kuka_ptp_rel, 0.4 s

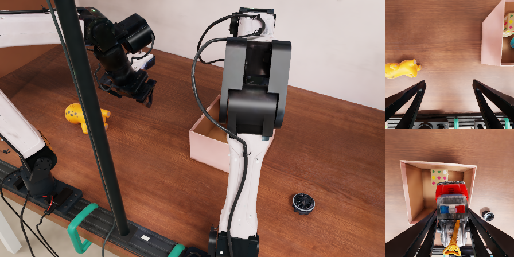R joints 19 107 96 -69 5 15, 375 -133 172, 21 -2 -98, 7 -100 4, 50. L joints -29 75 63 -59 -10 -27, 260 140 173, 35 0 -94, 0 -100 0, 85. Camera -318 -332 717, 66 35 -66, 46 -89 0

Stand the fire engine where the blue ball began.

R: PTP_REL {A1 -9.21, A2 3.22, A3 6.89, A4 -3.19, A5 -2.63, A6 -10.71}
R: GRIP(9.3)
